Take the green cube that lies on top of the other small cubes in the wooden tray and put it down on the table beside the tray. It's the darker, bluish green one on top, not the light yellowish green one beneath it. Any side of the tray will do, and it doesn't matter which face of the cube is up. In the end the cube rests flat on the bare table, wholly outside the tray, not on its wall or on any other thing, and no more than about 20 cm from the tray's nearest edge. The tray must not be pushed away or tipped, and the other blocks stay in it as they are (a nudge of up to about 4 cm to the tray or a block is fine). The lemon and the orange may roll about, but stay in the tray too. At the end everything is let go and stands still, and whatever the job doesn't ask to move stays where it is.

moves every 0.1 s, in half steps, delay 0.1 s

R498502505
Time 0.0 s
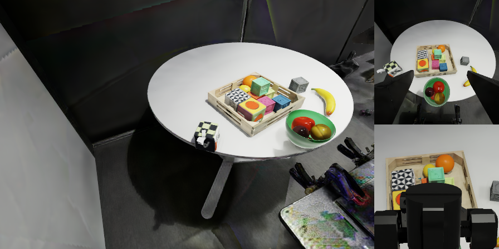C544 R597545363470564571591497541087

R491506521497500499500
R480514543496498497500
R471526564494498497500
R462538580494496497500
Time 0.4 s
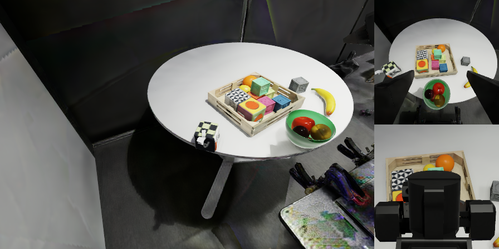C544 R595547369471566569591497541086

R457550592491496496500
R456566602491496496500
R456582606488496495500
R457596604488496495500
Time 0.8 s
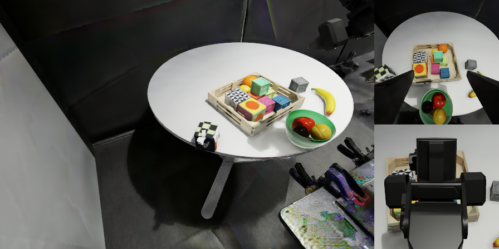C544 R586560388472572564590497543086

R458606598488496495500
R462614589491496496500
R469614576491496496500
R473608563492496498500
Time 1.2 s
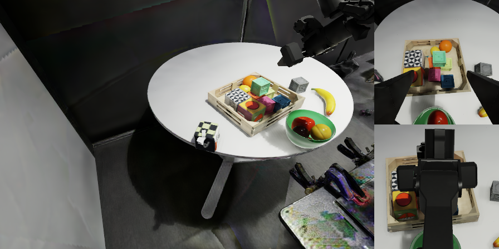C544 R579583406473578557589498546086

R479592548494496497500
R485570535495498498500
R491542521
R498516508
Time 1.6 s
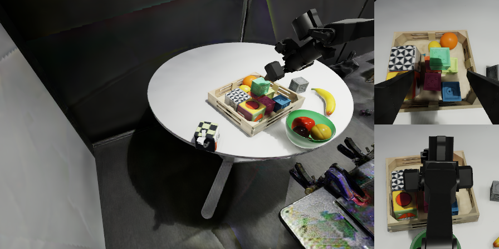C544 R575600414473581552588498547086

hold
hold
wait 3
R497508506
R493518513
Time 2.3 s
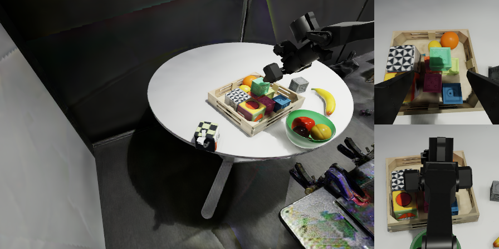C544 R575602415473581552588498548086

R494524517
R491524516
R492522518
R491524516
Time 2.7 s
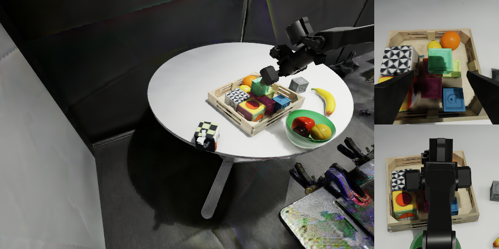C544 R573606418473581552588498548086

R491524516
R492518514
R493518513
R493520516
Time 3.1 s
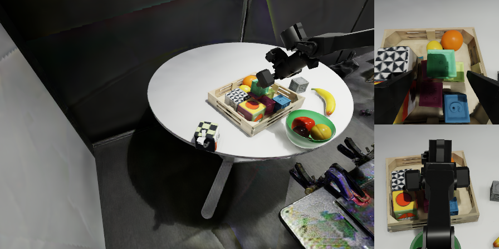C544 R572610421473581552588498548086

R492524518
R491524516
R492522518
R491522516
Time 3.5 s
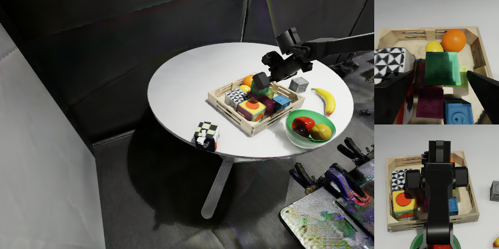C544 R570615424473581552588499548086

R492524518
R493520513
R498512505500500500460
R498504501500500500460
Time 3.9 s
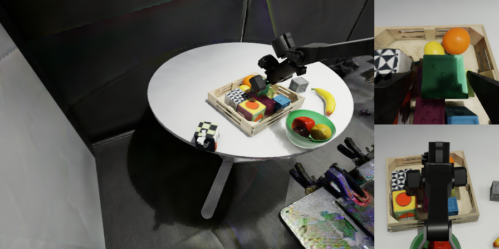C544 R569619427473581552588499548079

R501500502500500500460
R500500500500500500460
R500502500500500500460
R502502499500500500460
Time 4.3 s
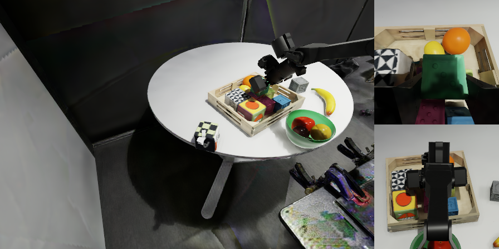C544 R569620427473581552588499548043

R500500500500500500460
hold
R501474502
R500450500
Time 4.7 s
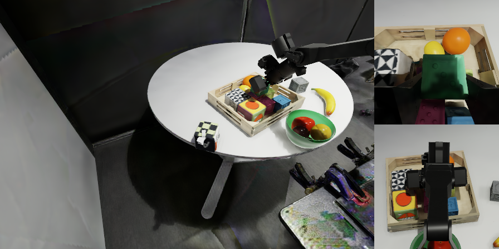C544 R569619427473581552588499548043

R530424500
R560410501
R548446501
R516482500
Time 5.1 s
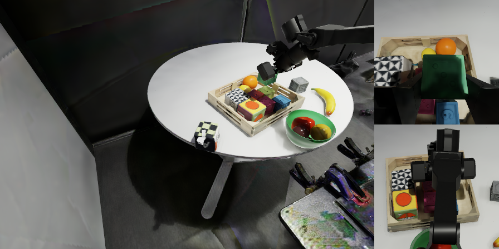C544 R576605428473581553588499547043

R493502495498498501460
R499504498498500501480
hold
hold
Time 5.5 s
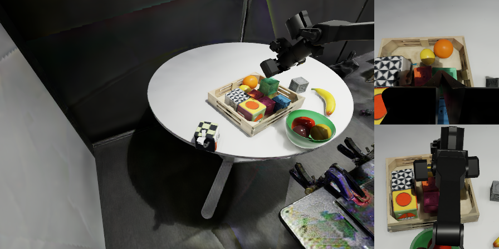C544 R576604427473581552588499548000

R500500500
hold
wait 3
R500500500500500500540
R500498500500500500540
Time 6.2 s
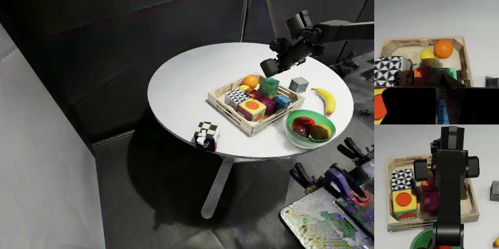C544 R576604427472581552588499548004

R500502500500500500540
R500500500500500500540
R502500499500500500538
R500498500500500500525
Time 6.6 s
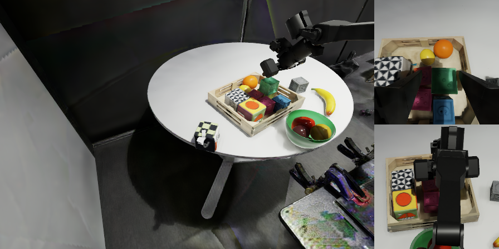C544 R576604427472581552588499548061

hold
hold
hold
hold
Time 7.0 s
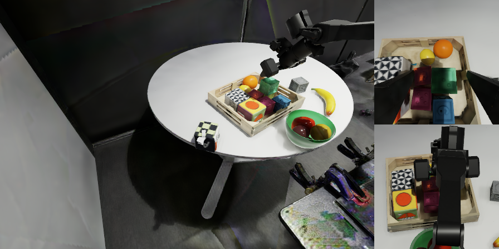C544 R576604427472581552588499548086

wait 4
R504512503
R505524502500502500500
R505532502
R505530502502502499500
R505528502
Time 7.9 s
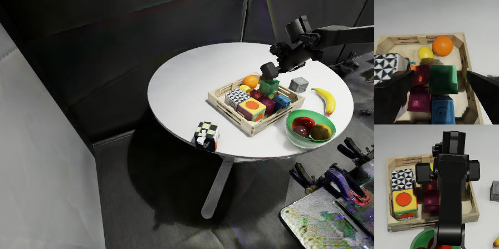C544 R577608427473581552588499547086

R503522501
R503522501
R502526499
R499530498
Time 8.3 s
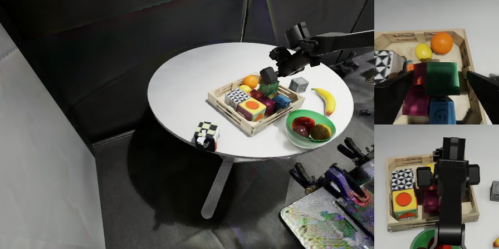C544 R578613427473580553588499547086

R499530498
R499530498
R502524499
R502510499500502500460
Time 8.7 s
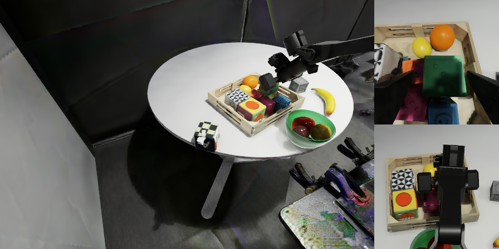C544 R578619427473581553589499547086

R500500500500502500460
R500500500500500500460
R498498501500500500460
R499498503500500500460
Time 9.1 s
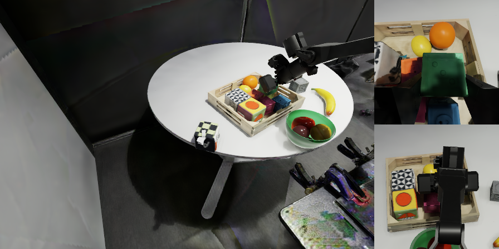C544 R578619427473581553589499546044

R499498503500500500460
R500498500500500500460
hold
R500476500
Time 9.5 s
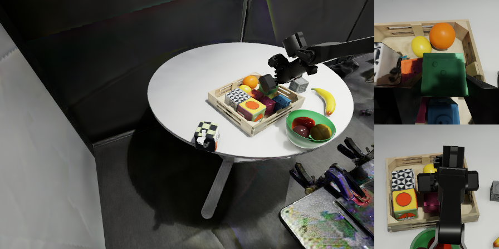C544 R578619427473581553589499546043

R500452500
R530424500
R559410499
R548444501
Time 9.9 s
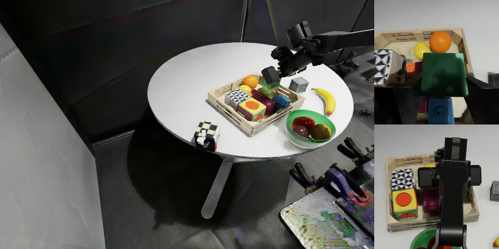C544 R579611427474581553589499546043

R516480500
R495502498
hold
hold
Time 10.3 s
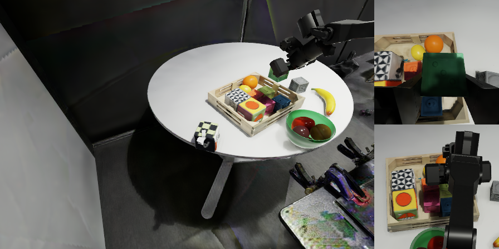C544 R585604427474581553589499546043

hold
hold
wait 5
R524504503
R582514507499494498490
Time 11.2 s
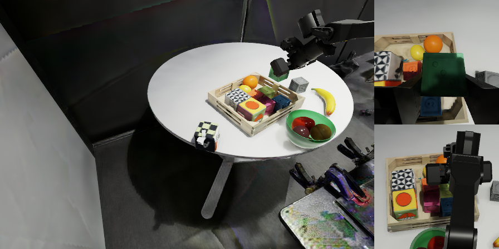C544 R586604427474581553589499546043

R648526508496488497490
R683528500499484498490
R667524488501486502490
R611514487501490502490
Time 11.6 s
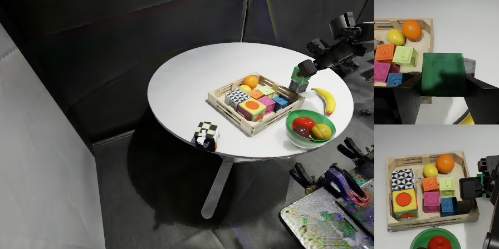C544 R615608428470581550585500552043

R545504494
hold
R496498500
hold
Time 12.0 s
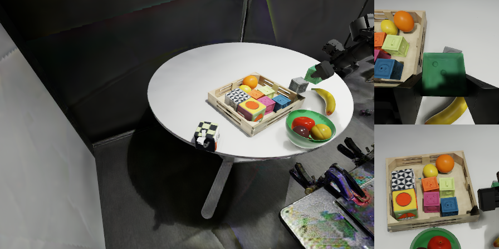C544 R624609427467581549583500555043

hold
hold
R500512500
R500524500
R498530501
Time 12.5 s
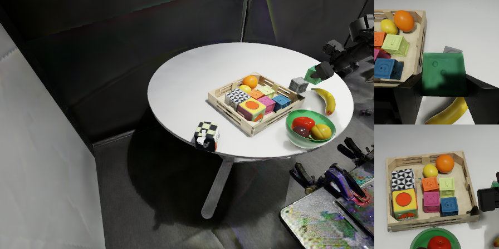C544 R624610427467581549583500555043

R500532500
R498532501
R500532500
R497532499
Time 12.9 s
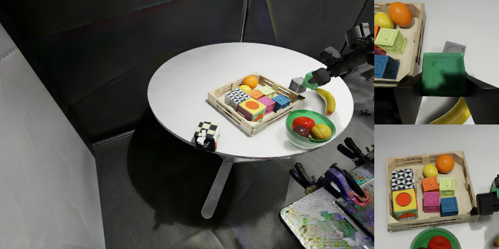C544 R624617427467581549583501555043

R499526498
R499528498
R500528500
R500532500
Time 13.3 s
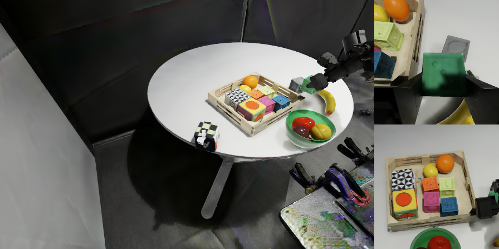C544 R624622427467581549583500555043

R500530500
R499532498
R502532499500502500490
R500532500
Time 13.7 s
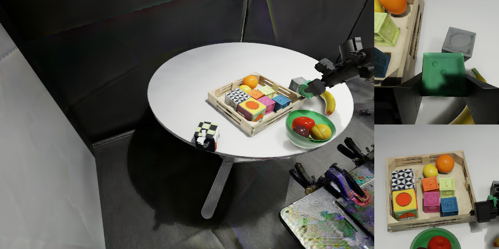C544 R624628427467581549583501555043

R497528499
R498522501
R500520500
R500512500502500499531
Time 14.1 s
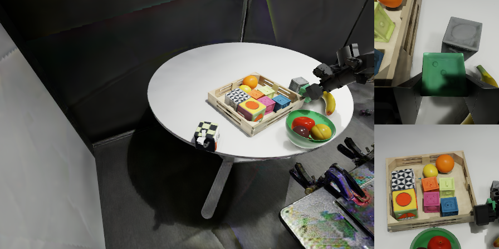C544 R624633427467581549584501555043

R500504500502500499531
R499504498500500500529
R499502498500500500508
hold
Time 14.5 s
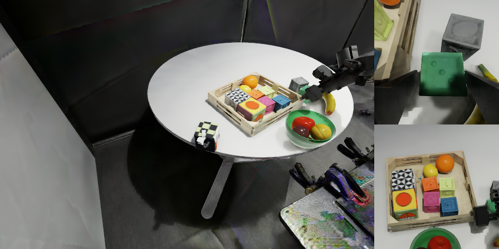C544 R624634427467580550584500555075

hold
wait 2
R503470494
R508444486
R514412481
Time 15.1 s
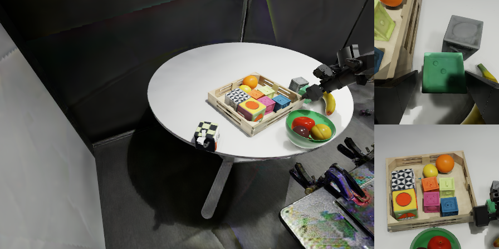C544 R624631426467580550584500555073

R516398475
R516402475498500501512
R513412479500500500512
R508450489500500500506
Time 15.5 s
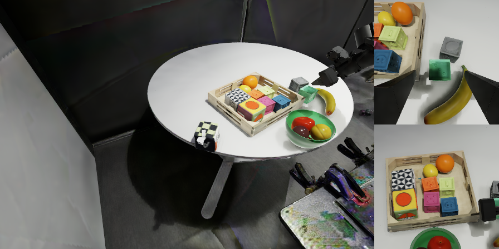C544 R627612422467580550584501554083

R503482496
hold
hold
hold
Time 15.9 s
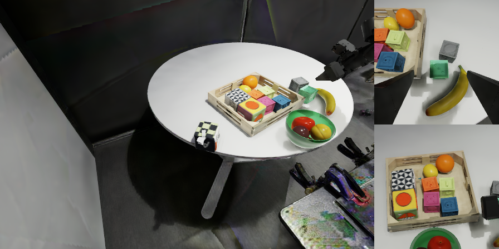C544 R628607421467580550584500554086

hold
hold
hold
hold
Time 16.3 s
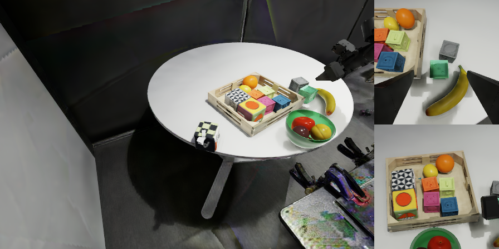C544 R628607421467580550584500554086

hold
hold
hold
hold
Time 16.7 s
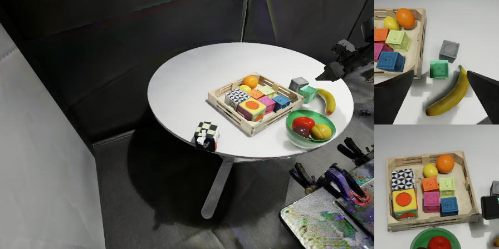C544 R628607421467580550584500554086

hold
hold
hold
hold
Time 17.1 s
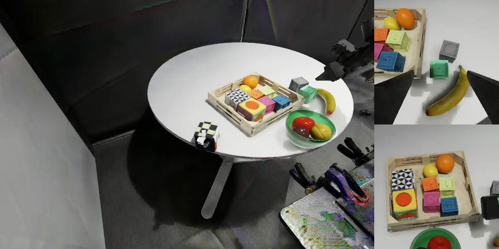C544 R628607421467580550584500554086

done
